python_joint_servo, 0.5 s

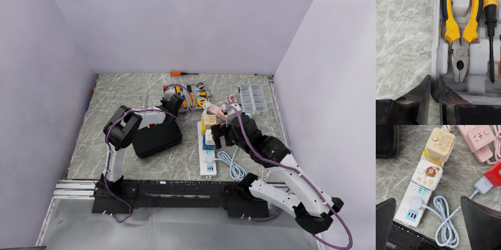R joints 44 45 62 -54 14 10, 183 -175 263, 72 37 -59, 46 -89 1, 88. L joints -37 121 75 0 -41 -30, 458 86 37, 81 20 -54, 21 -98 -5, 10. Camera -192 -40 976, 50 1 -87, 2 -100 0
right.servo_j([0.765, 0.787, 1.074, -0.942, 0.240, 0.173])
right.gripper.move(0.088)
left.servo_j([-0.640, 2.121, 1.313, 0.001, -0.712, -0.521])
left.gripper.move(0.010)

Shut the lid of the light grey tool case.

left.servo_j([-0.647, 2.107, 1.346, -0.066, -0.738, -0.480])
left.gripper.move(0.000)
